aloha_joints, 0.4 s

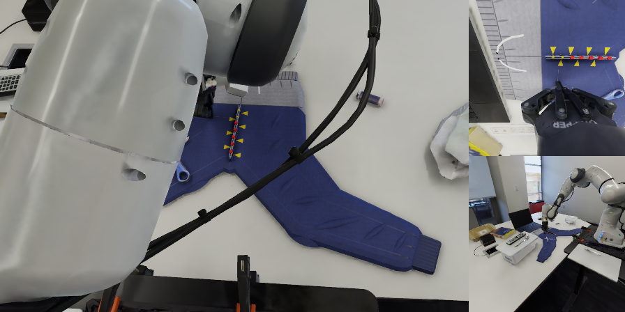R joints -22 61 21 -101 -36 156 -66, 611 22 30, 1 7 -100, -100 5 -1, 1. Camera 4 -199 850, 51 16 -85, 9 -99 -13
[-0.392, 1.067, 0.369, -1.760, -0.633, 2.719, -1.152, 0.01]

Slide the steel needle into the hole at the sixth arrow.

[-0.391, 1.053, 0.365, -1.779, -0.635, 2.720, -1.145, 0.00]
